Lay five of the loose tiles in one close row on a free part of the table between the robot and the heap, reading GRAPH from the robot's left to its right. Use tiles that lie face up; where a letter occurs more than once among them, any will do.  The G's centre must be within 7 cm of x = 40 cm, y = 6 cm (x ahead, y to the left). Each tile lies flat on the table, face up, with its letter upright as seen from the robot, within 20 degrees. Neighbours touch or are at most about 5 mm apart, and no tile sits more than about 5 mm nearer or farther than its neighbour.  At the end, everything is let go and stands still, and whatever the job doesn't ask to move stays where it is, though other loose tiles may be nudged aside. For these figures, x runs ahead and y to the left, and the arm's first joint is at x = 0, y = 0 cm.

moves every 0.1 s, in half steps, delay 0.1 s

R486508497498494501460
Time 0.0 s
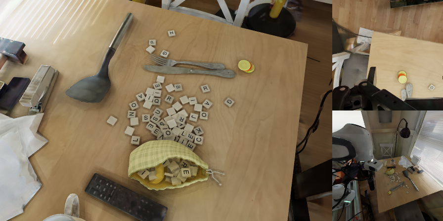C564 R585555338515597517485519403088e686466286

R474516494497486502460
R450534488495476503460
R433548483495468503460
R441546485494472502469
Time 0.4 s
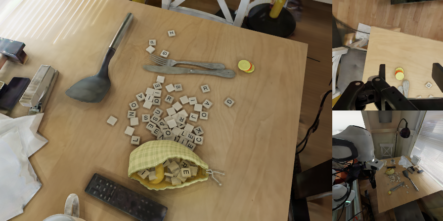C564 R581557337512598518491519402060e684465287

R437550485493474500480
R432554486491474501490
R424558485491474501500
R440542488491480501500
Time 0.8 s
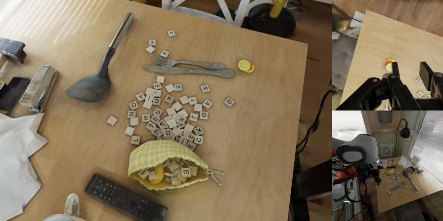C564 R572565334509598518503517402034e677463290

R439544489493480500500
R432546489491478501500
R423552487491474501500
R438540492493480500500
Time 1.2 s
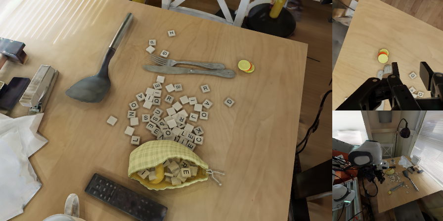C564 R564572332506598516513515402034e668461293

R437546493493480500500
R431550492493478500500
R423558487491476501500
R438544492493482500500
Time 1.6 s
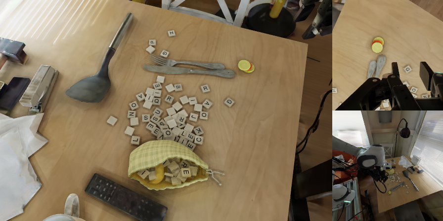C564 R556580329504599515523513404034e658460295

R437550493493480500500
R433554495493478500500
R427562492493474500500
R441548495494480499500
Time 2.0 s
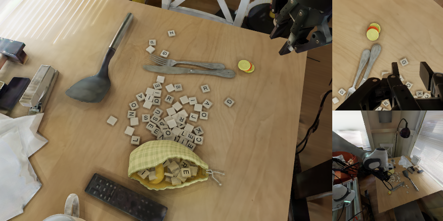C564 R549588327502599512533511406034e647461296

R441554495494480499500
R435560494493478500500
R429568493493476500500
R443554495494482499500
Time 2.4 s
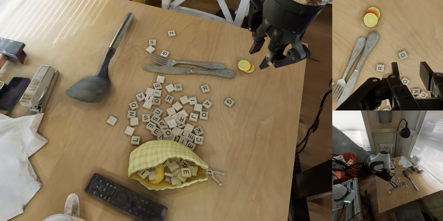C564 R542596325501600510542508410034e636463297

R443560495494480499500
R439566493496478501500
R434574489494474502500
R445558491496480501500
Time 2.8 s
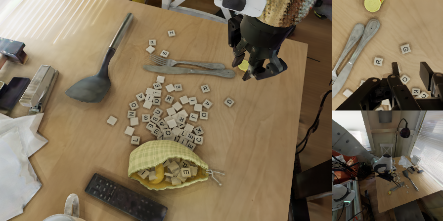C564 R536605324500600508550507414034e625467298

R448564492494478499500
R452562494493478500500
R453562496493478500500
R461554500493482500500
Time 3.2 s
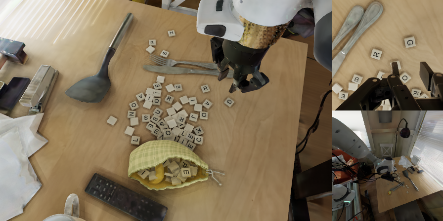C564 R530614322500600506559505419034e616471298

R467548501493480500500
R471540503493480500500
R475534503494480502500
R477528501494484502500
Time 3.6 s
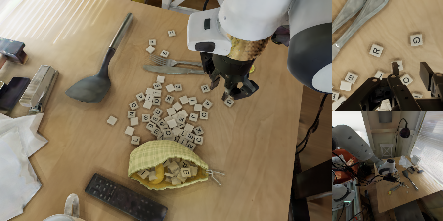C564 R528621322501600504566503425034e609475299

R478524500494486502500
R481518501496490501500
R481516501494488502500
R484518501494486502500
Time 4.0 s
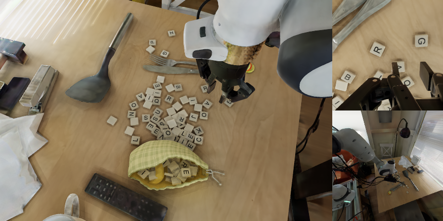C564 R527625322501600503571501429034e607477301

R484520501494484502500
R485516503494488502500
R485510503496492501500
R484504501497496502500
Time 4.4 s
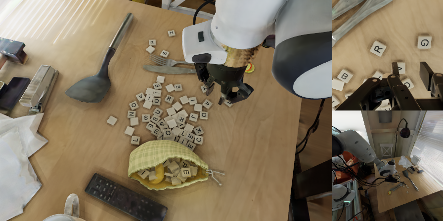C564 R526627322501600502575500434034e605479302

R486502500
R487500499
R488500501
R488502501
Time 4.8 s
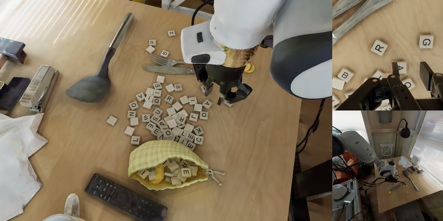C564 R526627322501600501575500434034e605479302

R492502503
R496502501
hold
hold
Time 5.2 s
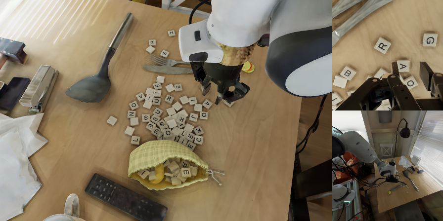C564 R525627322500600500576500435034e604480303

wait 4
R500504500
R500510500500498500500
R498512501
R498518501
R497520499
R497518499
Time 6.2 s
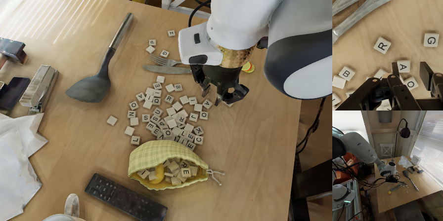C564 R524629322500600500576500435034e604480303

R497518499
R496520501500498500500
R497516502
R497518502
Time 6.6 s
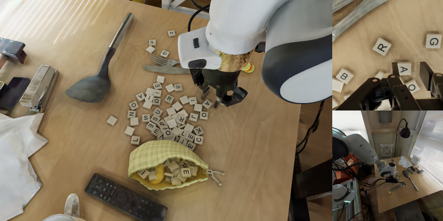C564 R524632322500600500576500436034e602482303

R497518502
R498514501
R498510501
R498506501
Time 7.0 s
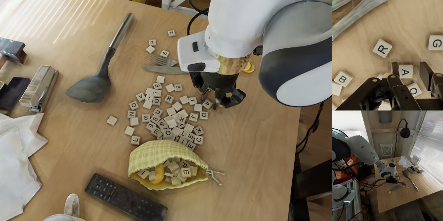C564 R524633322500600500577500436034e601483304

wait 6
R500504500
R500506500
R500508500
R500510500
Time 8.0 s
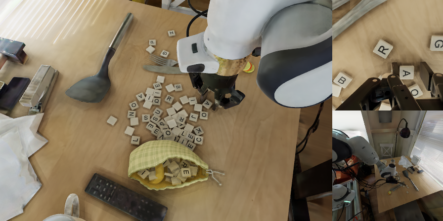C564 R524634322500600500577500436034e600484304

R500510500
R500514500
R500516500
R500500500
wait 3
R500496500
R500492500
R501492502
R503492501
R503492501
R504492499
R504494499499500498465
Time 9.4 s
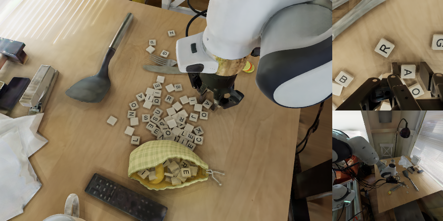C564 R523634322499600500577500436034e600484304

R504494499499500498465
R504494499499500498468
R504494499501500497478
R504494499501500497482
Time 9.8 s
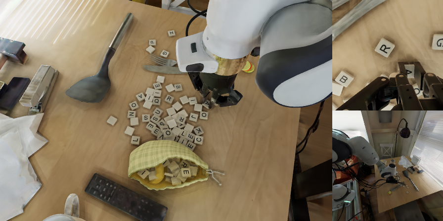C564 R523634322499600500577500436018e600484304

R504494499501500497482
R504494499501500497482
R504494499
R503494501
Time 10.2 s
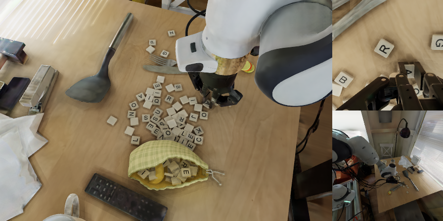C564 R524634322500600500577499436018e600484304

R502496499
hold
R503492498
R505484497
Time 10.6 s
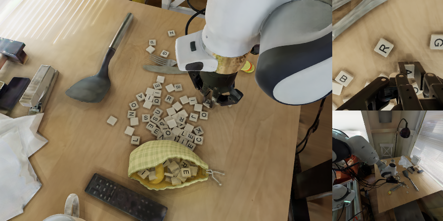C564 R524633322501600500577499436018e601483304

R509476492501510502490
R514472488501520502490
R522472482500536500490
R531476478500548500490
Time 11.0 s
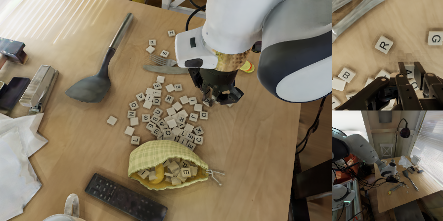C564 R523630321500600500574500433017e602482303

R535478476500556500490
R536482475500560500490
R536484475500562500490
R536486475500564500490
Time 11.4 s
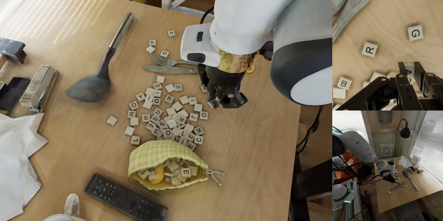C564 R526628318501600500556500417017e605479301

R536486475499564503490
R536488475499564503490
R536488475499562503490
R535490476499562503490
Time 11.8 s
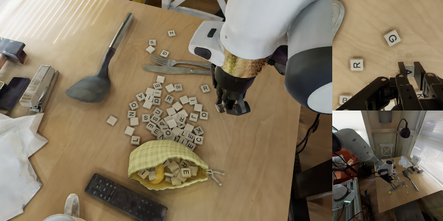C564 R530626315502600500529499404017e608476297

R533492477501562504490
R533492477501564504490
R531494478501564504490
R530494477501564504490
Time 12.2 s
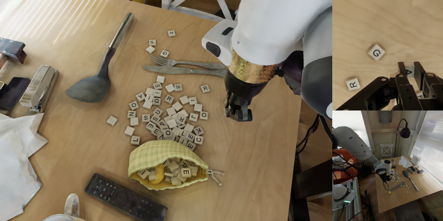C564 R534625311503600499501499400017e610474295

R529496478502564506490
R529496478502564506490
R530496480502562506490
R530496480502562506490
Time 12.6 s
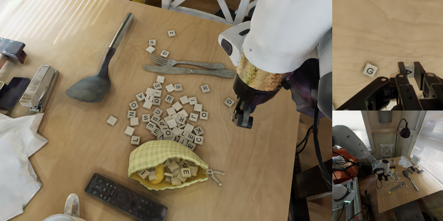C564 R538625307503600500472500404017e612473292

R530496480502564506490
R530498480502564506490
R529498478502564506490
R528500481502564506490
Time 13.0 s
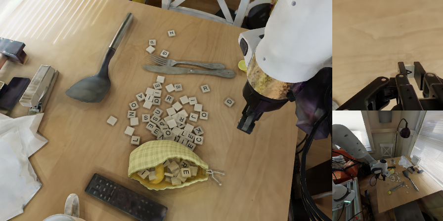C564 R542625304503600500445502416018e614472290

R528500481502564506490
R528500481500564507490
R528502481499562506490
R528502481499562506490
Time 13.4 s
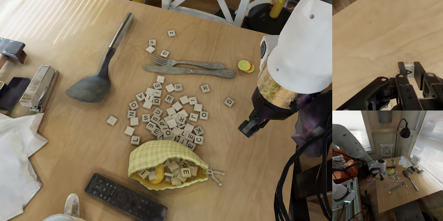C564 R546625300503600500423502436018e616471288

R526502482502564506490
R525504483502564506490
R526504482502564506490
R526506482502564506490
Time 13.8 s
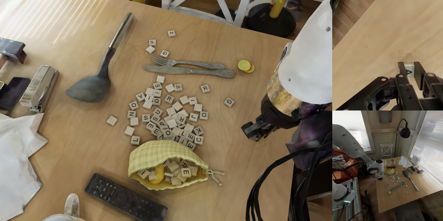C564 R549627296503600500408502460018e617470286

R526508485502564506490
R524510486502564506490
R521512488502556506490
R519514492502548506490
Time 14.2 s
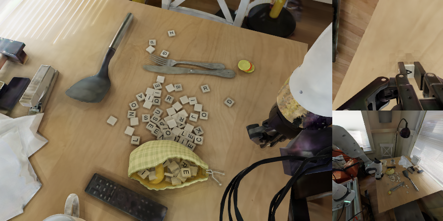C564 R553628293503600500401503488018e618470284

R513512498502534506490
R509516503502524506490
R506518505502516506490
R505522504503510505490
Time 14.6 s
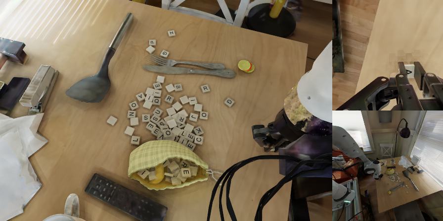C564 R555629291502600499400502503018e618470282

R504522502503508505490
R502524506502506503490
R500526507502506503490
R498522511503506505490
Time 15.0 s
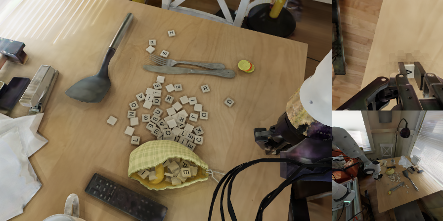C564 R557631289502600499400502504018e617471282

R496518515503504505490
R494514516503504505490
R496512515502504503490
R493510515502504503490
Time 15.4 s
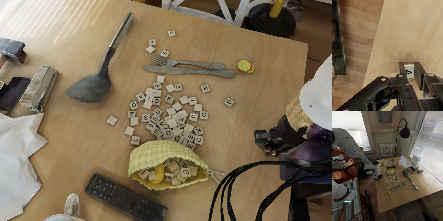C564 R557632289502600499400502505018e616471281

R493510515502504503490
R495510513
R497508509
R498504504
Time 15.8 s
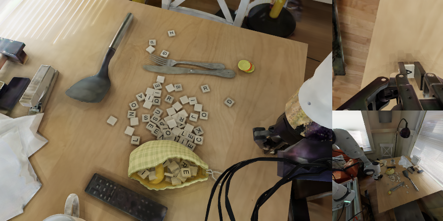C564 R556633291501600500400501507018e615472281

hold
hold
R496498498
R496498498
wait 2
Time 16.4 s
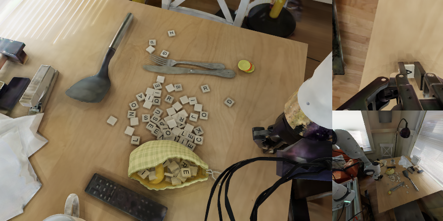C564 R556634291500600500400500507018e614472281

hold
hold
hold
R502500499500500500514
R502500499500500500513
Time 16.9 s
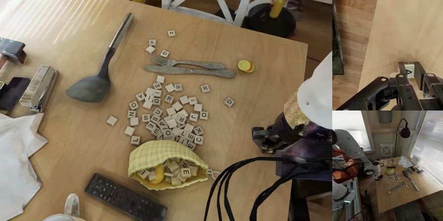C564 R556633291500600500400500507018e614472281

R499488503500500500522
R496478508500500500515
R483464524500500500507
R471452539
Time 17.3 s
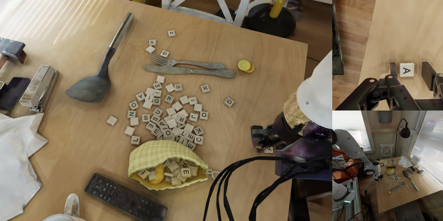C564 R555633292500600501400500507039e615472281

R459448553499498498500
R450450561
R453456559499496498500
R452466567
